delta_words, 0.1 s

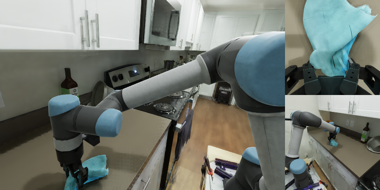R -205 452 348, 0 100 0, 83 0 -56, 56. Camera 480, 2 34 94, 100 -7 0

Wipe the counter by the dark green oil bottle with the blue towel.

R right 2 up 1 away 5 close 8
